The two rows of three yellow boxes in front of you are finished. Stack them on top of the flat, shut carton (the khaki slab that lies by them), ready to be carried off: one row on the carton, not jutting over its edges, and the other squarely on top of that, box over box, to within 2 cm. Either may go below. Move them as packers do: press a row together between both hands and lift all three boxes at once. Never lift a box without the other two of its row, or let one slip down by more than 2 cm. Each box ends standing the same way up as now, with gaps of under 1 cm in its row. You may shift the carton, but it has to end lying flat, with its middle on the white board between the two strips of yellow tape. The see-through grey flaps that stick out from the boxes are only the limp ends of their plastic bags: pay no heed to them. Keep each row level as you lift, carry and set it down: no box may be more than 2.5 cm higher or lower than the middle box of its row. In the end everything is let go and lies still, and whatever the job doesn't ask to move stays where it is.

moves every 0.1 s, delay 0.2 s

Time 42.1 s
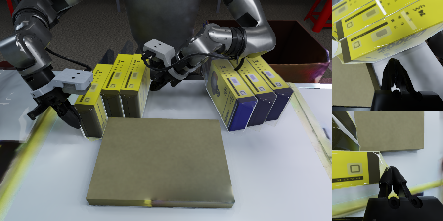C546 R457590326539589477489479403000e427549382 L494593362439577517545517588000e560563373

R504501517503501498500
R503500516503501499500
R503499516
R502498514
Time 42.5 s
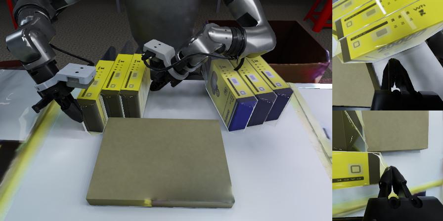C546 R457590331539589478490480403000e425549385 L494593362439577517545516588000e560563373

R502498514
R502497512
R502497511
R501497509
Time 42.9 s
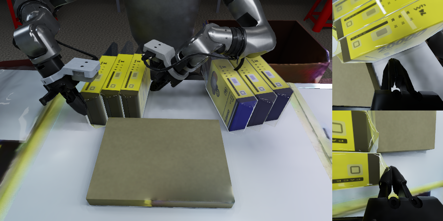C546 R458590337539590479490481402000e424548389 L494593362439577517545516588000e560563373

R501497508
R500497504
R500498502
hold
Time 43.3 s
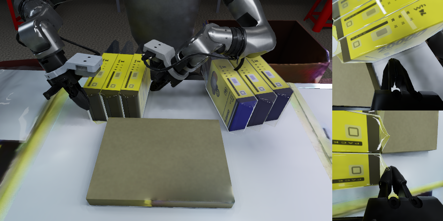C546 R459589340539590479490481402000e423547391 L494593362439577517545516588000e560563373

hold
R498499499
R498499499
hold
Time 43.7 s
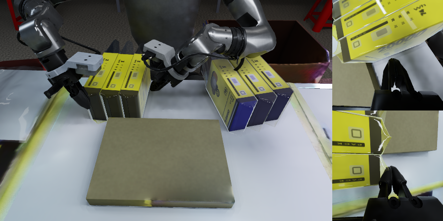C546 R459589340539589479490481402000e423547391 L494593362439577517545516588000e560563373

hold
hold
R490500500496500497500 L500500501
R481501500494498494500
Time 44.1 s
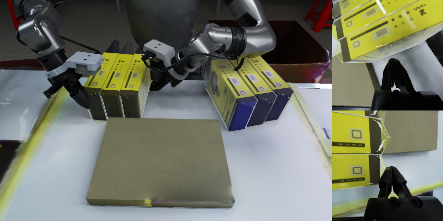C546 R459589341540589479489482402000e422547392 L494593362439577517545516588000e560563373

R472500504490495490500 L500500502
R468497506486493486500 L500500503
R472493516479492484500 L500500504500500501500
R479491527476491482500 L500500505
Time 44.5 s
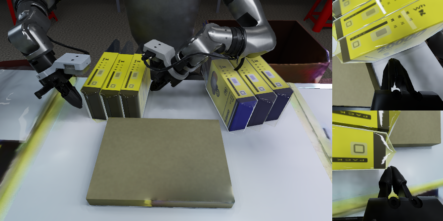C546 R451592344547585477489480403000e421546400 L494593362439578517545516588000e560563373

R490493538476491482540 L500500505
R495493540476491482540 L500500504
R504496538479491485540 L500501504500500501500
R510499535483492486524 L500501504
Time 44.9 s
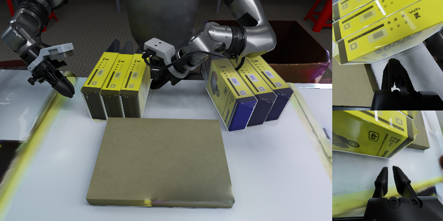C546 R445593355563569466491463407011e423548414 L494592363439577517545516588000e560563374

R517501526489494491510e515517515 L500500503
R520503518494496494500e514514514 L500500503
R518502510497498498500
R514502507
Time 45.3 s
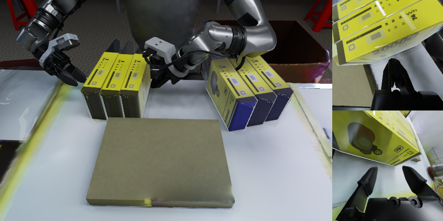C546 R447592366577549459490446416054e428555422 L494592364438577518545516588000e561563374

R509502504
R505501502
R503501502
R502501502
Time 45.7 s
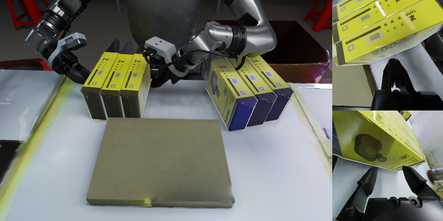C546 R452593369578547459491443418054e431557425 L494592365438577518545516588000e561563374

R502501502
R502501502
R502501502
R502500502
hold
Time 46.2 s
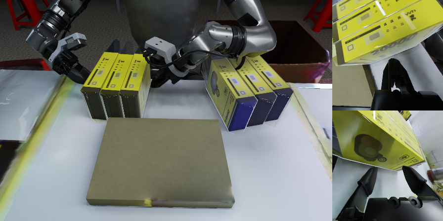C546 R452593369578547459491444418054e431557425 L494592365438577517545517588000e561563375

hold
hold
hold
R508499498 L491501501
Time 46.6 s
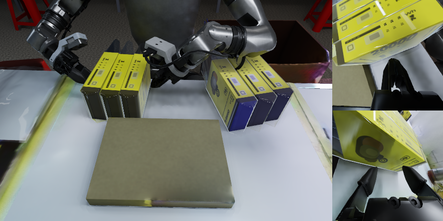C546 R453593369578547459491444418054e431557425 L494592365438577517545517588000e561563375

R516498495 L483503503
R518497497500498499500 L480499503499501503500
R514496500499497499500 L485496502498502504500
R512496502498496498500 L486492502498503505500
R513494502496496497500 L484490503497503506500
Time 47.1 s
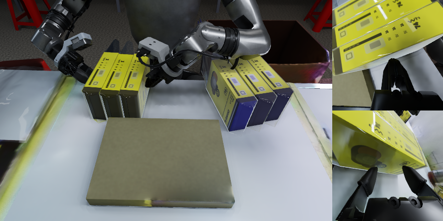C546 R457592368578547459490444417054e432558426 L490593366438576518545516588000e558565373

R514493502496495496500 L482488503497504508500
R515492502495495496500 L481487504496504509500
R517491503495494496500 L479485504496505510500
R518490503494494495500 L478484505496505511500
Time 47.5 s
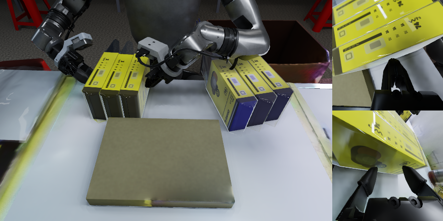C546 R457592368578548459491445417054e433558427 L490593366439577518545515588000e557565373

R519489503494493495500 L476482505496506512500
R520488503493493494500 L475481505495506512500
R520488503493493494500 L474481505495506513500
R520488503493493494500 L474481505495506513500
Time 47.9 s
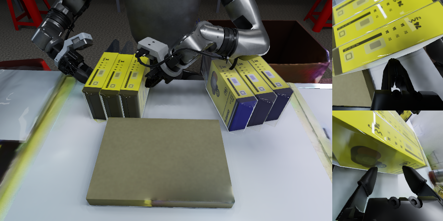C546 R457592368578548459491445417054e433558427 L490593366439577518545515588000e557565373

R520488503493493494500 L475481505495506513500
R520488503493493494500 L475481505495506513500
R520488503493493494500 L475481505495506513500
R520488503493493494500 L475481505495506513500
R520488503493492494500 L475481505495506513500
R520488503493492494500 L475481505495506513500
R520488503493493494500 L475481505495506513500
R520486501492493494500 L475479507494506514500
R519484499491492493500 L476476508494507515500
R519479499490492493500 L476472507493507515500
R518474499490493492500 L477469507493507515500
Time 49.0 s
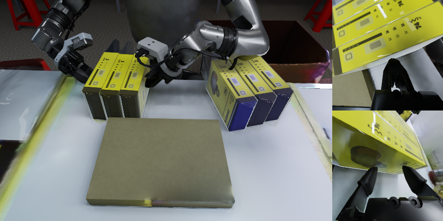C546 R457592368577548459491445417054e432557427 L490593366440578518545515588000e557565373

R517471499490494492500 L477467506494508514500
R517469497489493493500 L477466505493507514500
R517473497489493493500 L477470504494507513500
R518477498489494493500 L476474505494507513500
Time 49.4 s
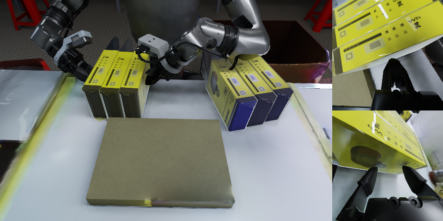C546 R457591369578548460491446416054e432556427 L490591366439577517545516588000e557564373

R518479498489494493500 L476476505494508513500
R518480498489494494500 L476477505494508514500
R518480498489493494500 L476477506494508514500
R518480498489493494500 L476477506494508514500
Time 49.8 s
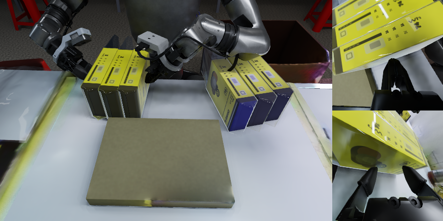C546 R457589368578548460490446417054e432555428 L490590366439578517544516588000e556564372

R518480498489493494500 L476477506494508514500
R518480498489493494500 L476477506494508514500
R518480498489493494500 L476477506494508514500
R518480498489493493500 L476477506494508514500
R518481498489493493500 L476477506494508514500
R518481498489493493500 L476477506494508514500
R518475498489493493500 L475472506494508514500
R518469499488493493500 L475467506494508514500
R518462499488493493500 L476462505493508513500
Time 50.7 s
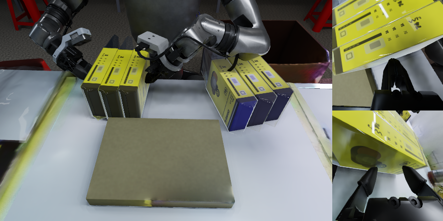C546 R457589368578548460490446416054e431555428 L490590366439578516544516588000e556564371

R519460498488492493500 L477460504493507513500
R520459497489492493500 L479460502493507513500
R521458496489492493500 L481460501493506512500
R524460493489492493500 L483463496492506512500
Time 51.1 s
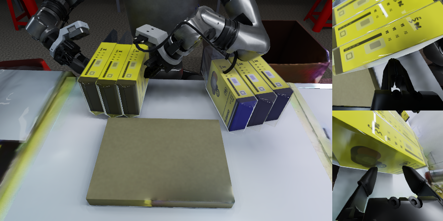C546 R456584368578548460490446417054e430552429 L490585366439578517544516588000e555562369

R526462489488491493500 L485466492491505512500
R528467486489491492500 L487472489491505512500
R529469485489491491500 L488474487491505511500
R531472484489491491500 L489477486491505511500
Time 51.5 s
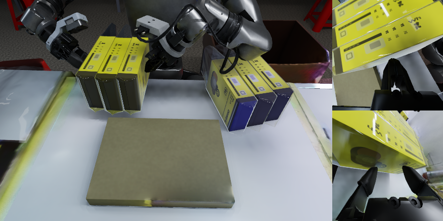C546 R458579365577549460492446417054e428548428 L491579363439578515543516589000e555559366

R531472484489491491500 L489478485491505510500
R532473483489491491500 L489479485491505511500
R532473484489491491500 L489480486491505510500
R533473483489491490500 L489480485491506510500
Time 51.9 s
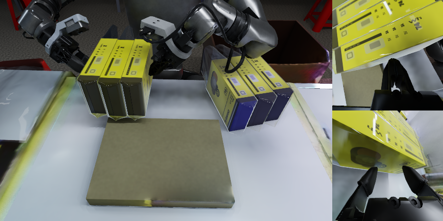C546 R460577359578549461493445417054e426549423 L494577358439578511540518590000e557558366

R534473483489490490500 L489480485492506510500
R534473482489490490500 L489480485492506511500
R534472483489490490500 L488479485491506511500
R535472483489490490500 L487479485491507511500e500493495
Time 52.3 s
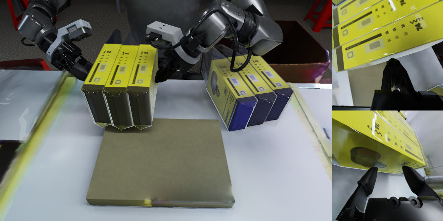C546 R465577351579549462493446416054e424551414 L498577350439579506535520592000e560556367

R535472482489490490500 L487479484491507511500e499492494
R535472481489490489500e507515470 L486479483491507511500
R535473480490490490500e509516470 L484478484492508512500
R536473480490491490500 L483476483491508512500
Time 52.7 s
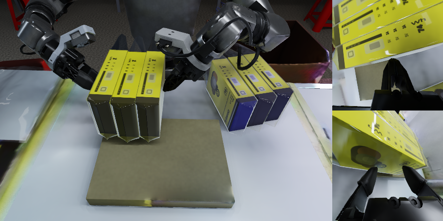C546 R469576343580548463495445417054e423552406 L503577343440580501531523592000e562554367

R536473479490491490500 L482474483491509512500
R537473479490490490500 L481474484490509512500
R537472479489490490500 L480473483490510512500
R538471479489490490500 L479472483489510512500
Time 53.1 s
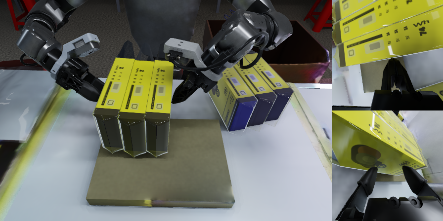C546 R474576335580548465496445416054e425556397 L507578334440580496525524594000e563552367

R539470479489490490500 L478471482489510512500
R539470479489490490500 L476471482489510512500
R540469480489490490500 L474471483490510512500e488491487
R540471482489489490500 L471473485490511512500e488492487
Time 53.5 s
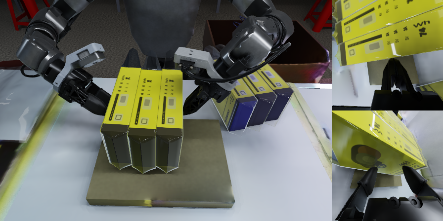C546 R479576325581548466497445416054e430558386 L513578324441580489521527594000e563551366

R540473485489489490500 L469476488490511513500
R538477490488489490500 L465480493491512514500
R537478493488489490500 L461482495491513514500
R535477497487489490500 L459482498490514514500
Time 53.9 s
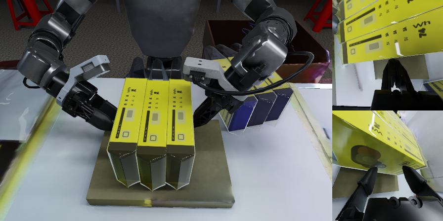C546 R483578317581548467497446416054e435559378 L516579317443581485517530594000e562549364

R536476500487488489500 L458482501490514513500
R536476503487488490500 L458482504491514513500
R536476504488488491500 L458482505492513513500
R536474505488488491500 L458481505493513513500
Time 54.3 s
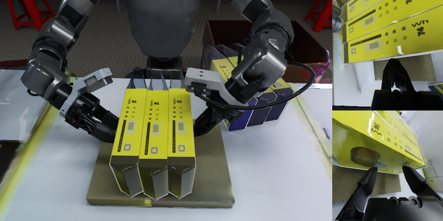C546 R483583315581548466497447415054e437560376 L517582315442580484517530594000e561550364

R535475506490488490500 L458480505493513513500
R534476506491489491500 L458479506494513513500
R534477507492489491500 L458478507494513513500
R534478507493489492500 L458480508494513513500
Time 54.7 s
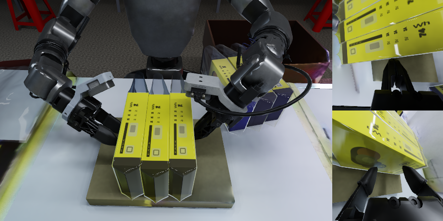C546 R483584315581548466498446416054e438561376 L517585316443581484517530594000e560551364

R533480507493489492500 L458481508495513512500
R533482508494489492500 L459482509495513512500
R533482508493489492500 L459482509495513512500
R533481508494489492500 L459482509495513512500
R533481508494489492500 L459482509495513512500
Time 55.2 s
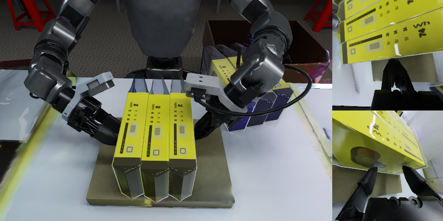C546 R483584315581548466498445416054e438561376 L517585316443581484517530594000e561551364

R534481508494489492500 L459482509495513512500
R534481508494490492500 L459482508495513512500
R534481508494490492500 L459482508495513512500
R534481508494489492500 L459482509495513512500
R534481508494489492500 L459482509495513512500
R533481508494489492500 L459482508495513512500
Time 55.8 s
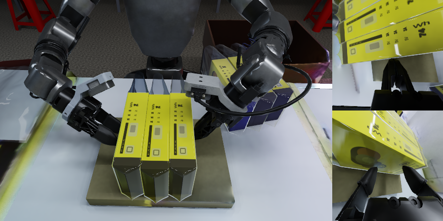C546 R483584315581548466498445416054e438561376 L517585316443581484517530594000e561551364

R534481508494489492500 L459482508495513512500
R534481508494489492500 L459482509495513512500
R533481508494489492500 L459482508495513512500
R522487504495493495500 L473488506497509509500
R512493500497497497500 L487495503498505505500
R504497499498499498500 L496498501499503503500
R496500497500500500500 L505501500500500501500
R488498498 L513499500
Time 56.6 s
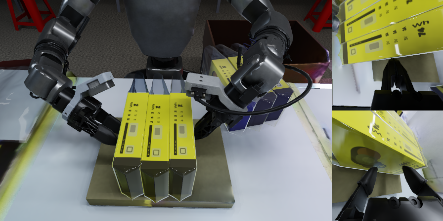C546 R483584315581548466498445417054e438561377 L517585315442580484518532593000e561551365

R482494499 L521496500
R482488504498499499460 L523485499498496504540
R486488512498497500460 L520476500495494508540
R491488520498494502460 L519469501492489514540
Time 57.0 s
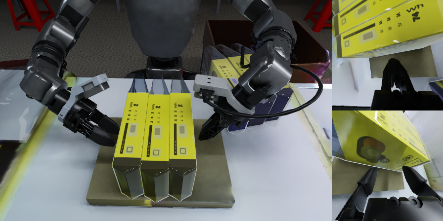C546 R479586316581549468499447415047e437560377 L522586316443581484518531593006e564551367

R493485523499493502479 L520464500489486519524
R494485526500492503500 L521460499487482523510
R494484527501492503500 L521456498485480526500
R498483527501492503500 L522454498485479527500
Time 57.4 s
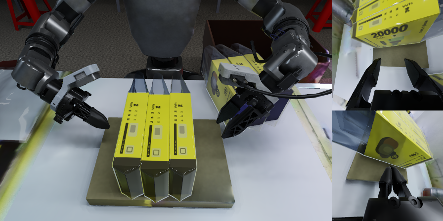C546 R474586325581553474506449414000e432559383 L532580319436571471500537593054e572550376

R501482527501492503500 L523453498484479527500
R508480527501492503500 L527454501484478527500
R513478527501491503500 L531455504484477526500
R524474526501490503500 L539457512485476524500
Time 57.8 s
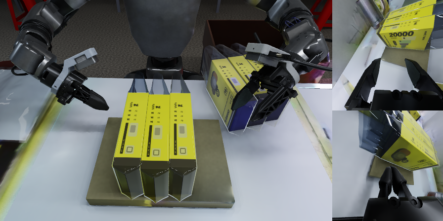C546 R473584335580558483515453413000e427556389 L539572320430550449468543585054e578550388

R531472525501490504500 L544461520485476523500
R543478523500490503500e504500487 L548472532487480515500e490511552
R549487523499489503500e511508480 L549481540489484507500e485509549
R552500518495490502500 L548492546494493493500
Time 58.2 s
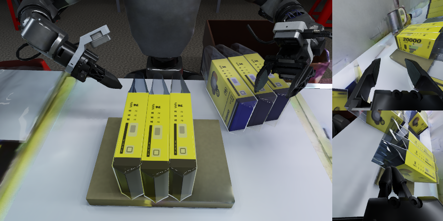C546 R482575346578562495529456415000e425551390 L554564327441522422431536563054e578552407

R550510514493491503500 L547498548498501481500
R547517508491493501500 L544504545500507473500
R542519505490495501500 L540508543502509470500
R537520502489496500500 L534515540502511468500
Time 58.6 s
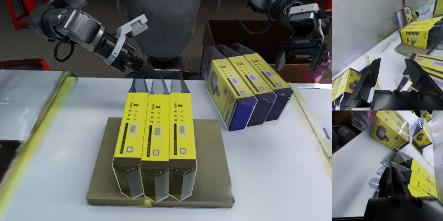C546 R501575353579562503540453421000e431556382 L570563343448523418430544556054e575553421

R536518501488495500500 L530520539503512468500
R537519500488495500500 L523531536503512468500
R539520501488495500500 L517540533502512468500
R538520501490496501500 L508545527501509477500
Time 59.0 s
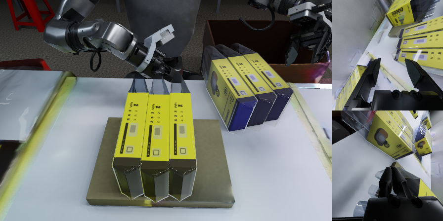C546 R514581355580561502543445428000e438562378 L580568356448541425455561565054e575551423

R536520500492496502500 L501547523500505485500e492515499
R529518499495498503500 L495541517501502493500e491514500
R524516499496499502500 L492535513501501497500
R517511498497500501500 L492523506
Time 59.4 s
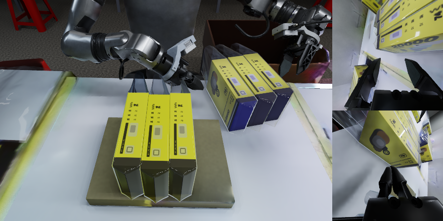C546 R529588357580560501547439437000e449567374 L582584365455556431482570569054e572557422

R512507497497500501500 L493515504
R507502496497500500500 L497506502
R504498496497500500500
R503496497497500500500 L502499501
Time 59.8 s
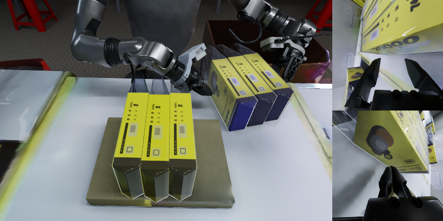C546 R534593358579562501548439437000e455569374 L579593367455557432484570569054e569561421

R503496497497500500500 L502499502
R502495497497499500500 L502498501
R502495498497499499500 L502498501
R502496499 L501499501
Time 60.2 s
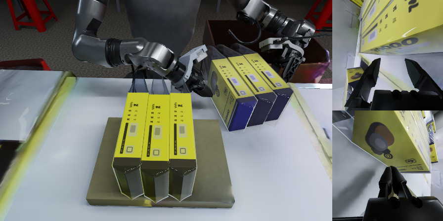C546 R535594357578562500548439437000e455569374 L579593367455558432485570570054e568562421

R501497499
R501498499
hold
hold
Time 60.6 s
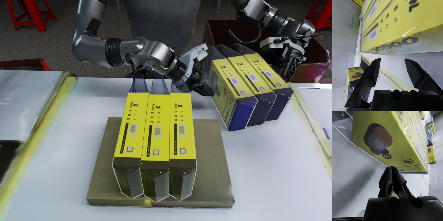C546 R535593357579562499549438439000e456569373 L579593367455557431484570569054e568562422

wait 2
R508499505 L493499499
R515498510 L487499497
R520495515500498499500 L481498496500502499500
R518494514500496498500 L481498496499504499500
R516494513500495497500 L483499497499504499500
R513492513500495496500 L485498496498505500500
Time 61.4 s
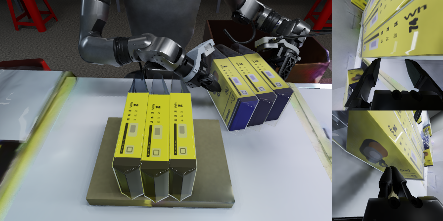C546 R540591359580560499547436439000e459569373 L575592367455556431483571569054e566563424

R514488515500494494500 L485498496497506500500
R515486517500494493500 L485496496496507500500
R516485518499493492500 L484496495495507501500
R517483518499493492500 L483496495494508501500
